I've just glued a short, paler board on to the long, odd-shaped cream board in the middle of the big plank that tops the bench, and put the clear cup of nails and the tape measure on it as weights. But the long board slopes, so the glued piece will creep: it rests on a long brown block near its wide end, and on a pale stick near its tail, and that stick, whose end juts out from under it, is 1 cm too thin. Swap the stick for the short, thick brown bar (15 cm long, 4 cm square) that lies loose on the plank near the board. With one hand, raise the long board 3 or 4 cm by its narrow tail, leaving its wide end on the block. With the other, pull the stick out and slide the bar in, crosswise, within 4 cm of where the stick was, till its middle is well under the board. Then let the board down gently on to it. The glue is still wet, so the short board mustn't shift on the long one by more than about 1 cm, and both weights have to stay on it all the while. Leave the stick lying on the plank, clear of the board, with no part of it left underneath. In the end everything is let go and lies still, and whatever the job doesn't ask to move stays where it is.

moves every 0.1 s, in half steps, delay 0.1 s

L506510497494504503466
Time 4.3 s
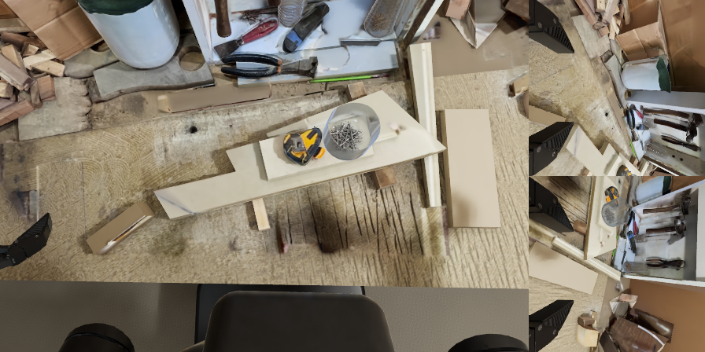C575 R614651279471557577593497537108e596667182 L390659282530561574593500462108e401659172

L511522497489508509466
L514522496489508509470
L514522496489508509484
L512526495486508509500
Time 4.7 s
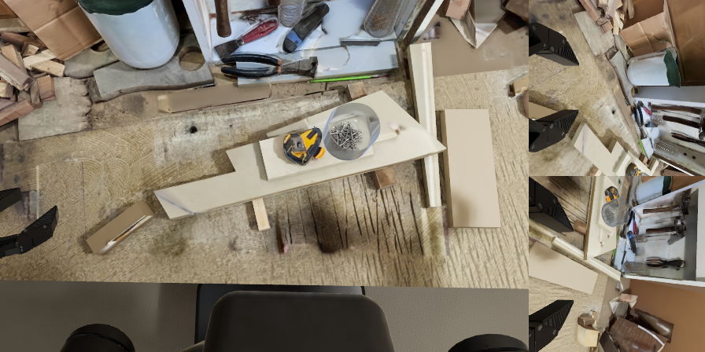C575 R614651279471557577593497537108e596667182 L392662281530566568591502458075e398656171

L514528494485510511500
L512522495489508509500
L512522495489508509500
L514526494486508509500
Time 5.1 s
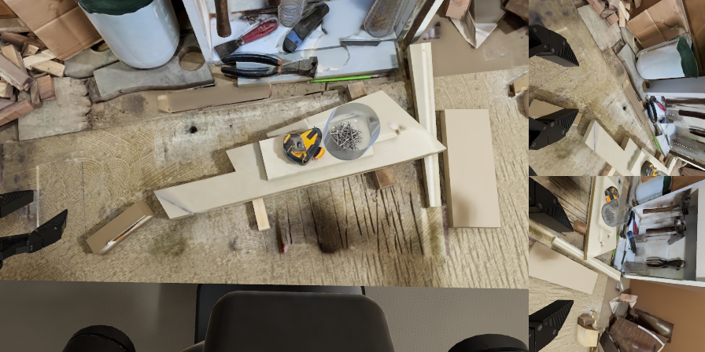C575 R614651279471557577593497537108e596667182 L394667280529574561588504453074e394651171

L515528492485508511500
L512524495488508508500
L512522495488508508500
L512526495486508509500
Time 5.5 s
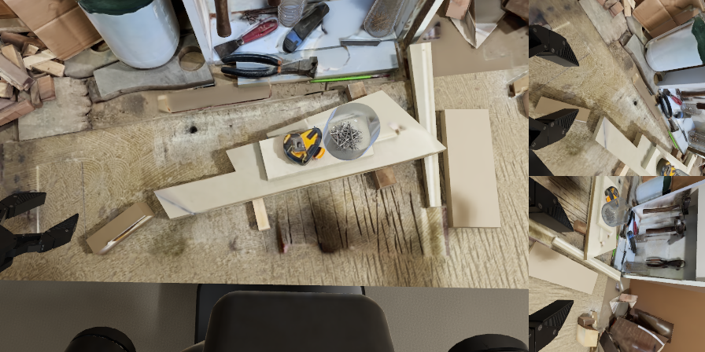C575 R614651279471557577593497537108e596667182 L397671279528581552585505447074e390646172

L515528495486510512500
L514522494489508509500
L514522494488508508500
L512526495486508509500
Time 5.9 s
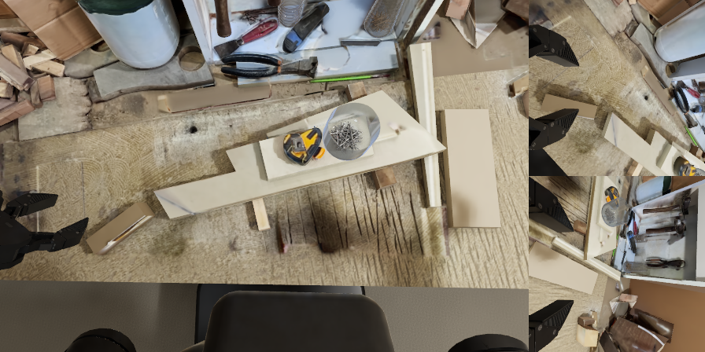C575 R614651279471557577593497537108e596667182 L399676278525587543581506442074e385641174

L514528494486510509500
L512522492489508509500
L511522494489508509500e476468521
L514526494486508509500e472464528
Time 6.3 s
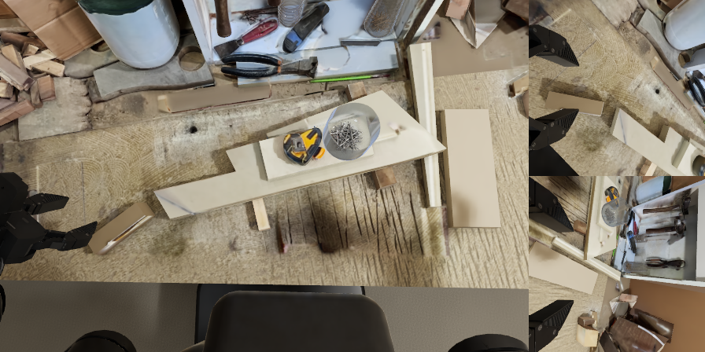C575 R614651279471557577593497537108e596667182 L401681277521591534578506437074e380636179

L512526492485508511500
L511522494489508509500
L512522495489508509500
L511522494488508508500
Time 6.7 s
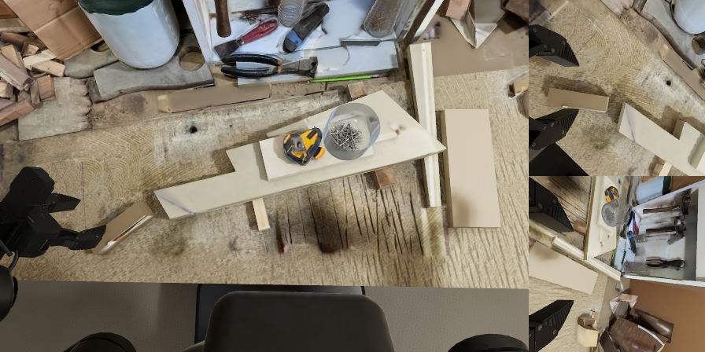C575 R614651279471557577593497537108e596667182 L404686276516595525574505433074e375631185

L514522494488508508500
L511522494489506509500
L508514497493506505500
L508512497493506505500
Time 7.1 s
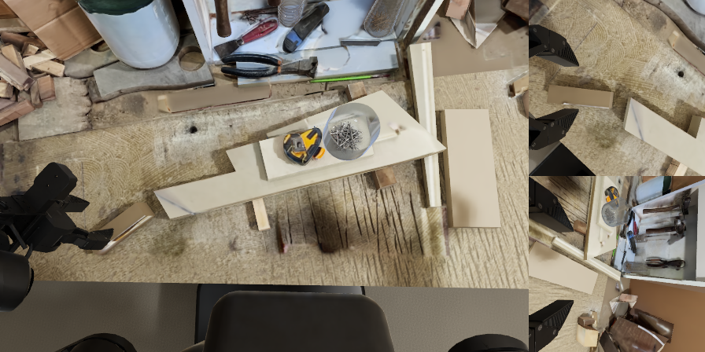C575 R614651279471557577593497537108e596667182 L406690275512598517570504429074e372628193

L506514497492504506500
L507514498493504505500
L507512498493504505500e492480527
L506512497493504505500e490480529
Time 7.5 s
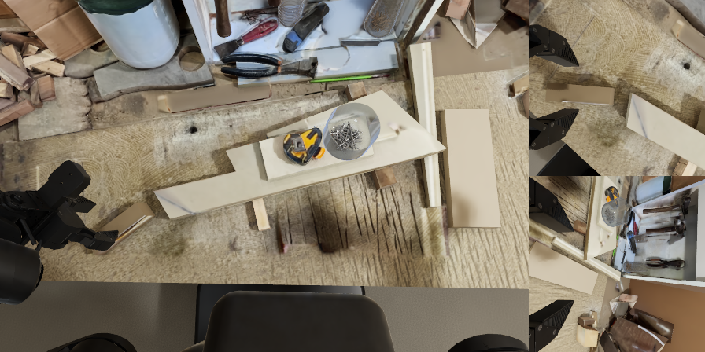C575 R614651279471557577593497537108e596667182 L408692274509599512567502426074e370626198

L499508501496504504500
L501508499496502504500
L504510498496502504500
L503506500
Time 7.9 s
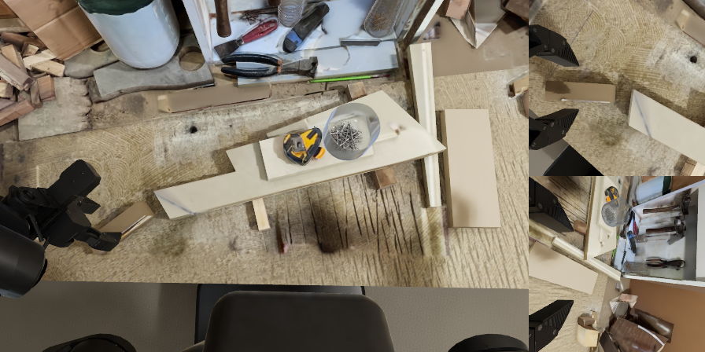C575 R614651279471557577593497537108e596667182 L408694274506599508566502425074e369623203

L501504499497502500500
L501504499496502502500e495486517
L501506501e495484520
L499504504499502504500
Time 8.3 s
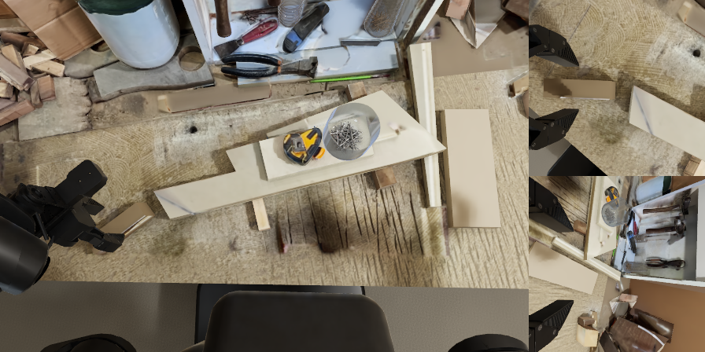C575 R614651279471557577593497537108e596667182 L409695273506600506564501423074e369622206

L499504501
L501504499497502503500
L501506499
L500504503497500503500
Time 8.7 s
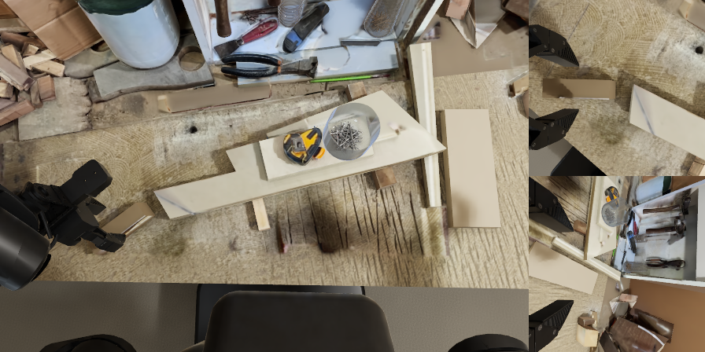C575 R614651279471557577593497537108e596667182 L410696273504600505563501422074e368620209

L500504500496500502500e497482521
L497502503497502503500
L500504500
L501506501497502503500
